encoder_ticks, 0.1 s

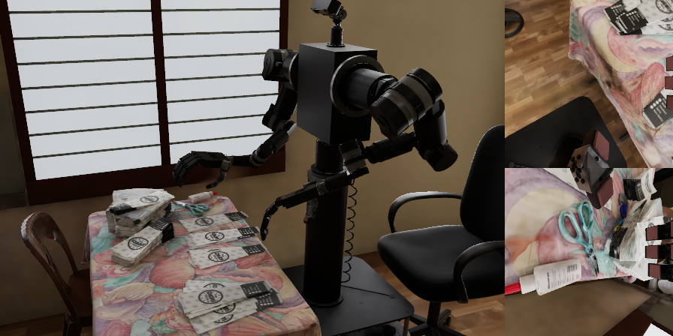R joints 98 -65 -131 -85 -109 38 127, 458 -354 116, 53 79 -31, 80 -58 -10, 96, tips -31 88 164, 16 190 211, 12 216 187, 15 235 156. L joints 126 114 102 109 148 20 80, 206 170 113, -3 -69 -72, -82 -40 42, 117, tips -33 -92 164, 55 -216 210, 50 -244 186, 47 -261 153. Camera 947 1677 957, -32 -88 -34, -94 34 0
3159,1305,556,1083,813,2479,3493,96,-31,88,164,16,190,211,12,216,187,15,235,156,3484,3342,3211,3285,3736,2277,2964,117,-33,-92,164,55,-216,210,50,-244,186,47,-261,153

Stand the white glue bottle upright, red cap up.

3176,1259,542,1117,869,2596,3410,95,-32,88,164,16,190,211,13,216,187,15,235,156,3484,3342,3211,3285,3736,2277,2964,117,-33,-92,163,54,-217,211,49,-244,186,46,-261,153
